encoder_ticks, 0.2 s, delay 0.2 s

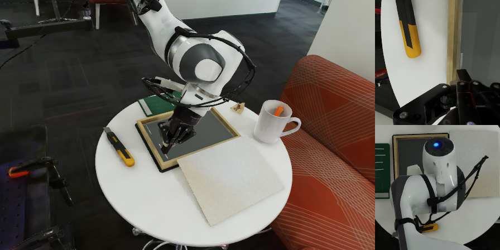R joints -2 40 6 -105 -5 117 92, 504 29 40, -48 -2 -88, 88 5 -48, 1. Camera 326 -390 551, 37 64 -67, 90 -43 9
2021,2503,2116,856,1996,3374,3090,1

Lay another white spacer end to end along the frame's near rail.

2020,2513,2114,851,1991,3397,3090,0
